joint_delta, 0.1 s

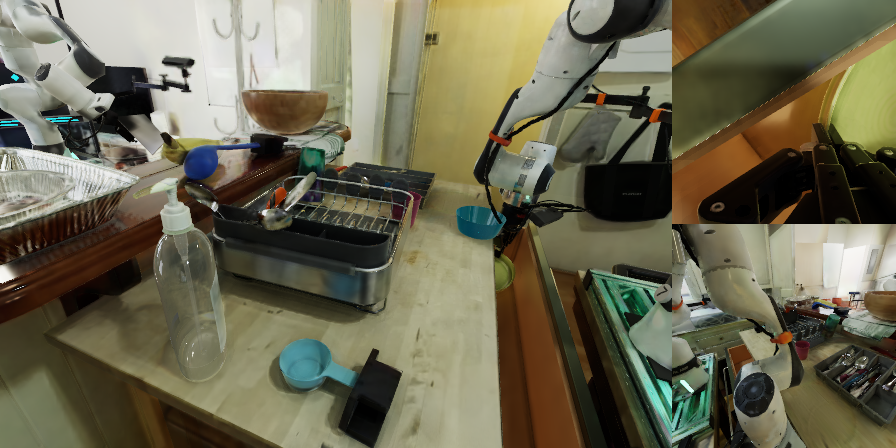R joints -32 37 -18 -131 57 160 -74, 269 -397 -133, 8 5 -100, 47 88 8, 4. Camera 383 616 387, 36 -82 -45, -91 -42 3

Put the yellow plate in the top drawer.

R505521517502516549482496
